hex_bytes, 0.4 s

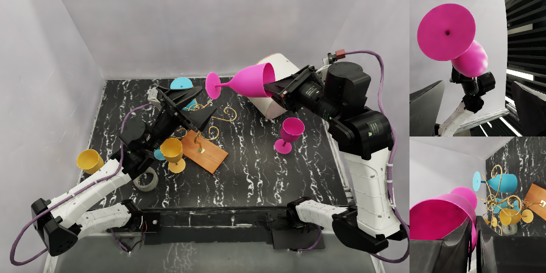R 154 472 428, -47 29 83, 48 88 -3, 6. L -16 485 400, 70 -33 64, -37 -93 -7, 88. Camera 959, -3 86 51, 100 3 0

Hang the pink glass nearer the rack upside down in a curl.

7FE8057FC7F97EC80DFFF7FB7FC8027F88067FA01C
